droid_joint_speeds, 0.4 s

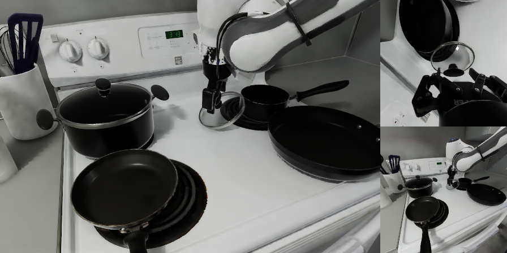R joints 13 32 8 -90 -30 131 1, 720 197 69, 29 -23 -93, -53 77 -35, 89. Camera 201 574 390, 74 -41 -54, -49 -87 -2

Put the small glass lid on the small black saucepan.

[-0.01, 0.00, 0.01, 0.00, -0.01, 0.00, 0.00, 0.00]
